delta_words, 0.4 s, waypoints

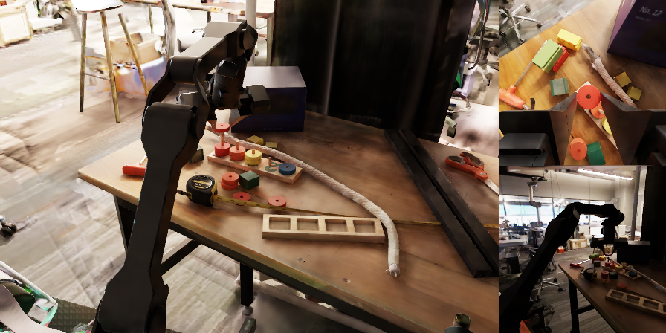R -62 430 944, -16 88 44, 94 0 34, 33. Camera 519, 0 50 87, 100 0 0

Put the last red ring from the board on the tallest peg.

R down 4 tipleft 1 close 7
